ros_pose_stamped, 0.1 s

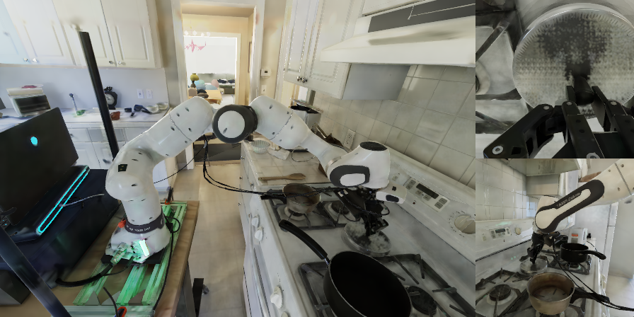R 823 -11 60, 29 -5 -96, -5 100 -7, 22. Camera 306 -519 614, 2 88 -47, 100 -1 3
pose: {position: {x: 0.8230, y: -0.0106, z: 0.0597}, orientation: {x: -0.030, y: 0.988, z: -0.031, w: 0.146}}
gripper: {position: 0.0218}

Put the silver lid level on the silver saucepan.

pose: {position: {x: 0.8057, y: -0.0058, z: 0.1137}, orientation: {x: -0.029, y: 0.989, z: -0.031, w: 0.139}}
gripper: {position: 0.0000}
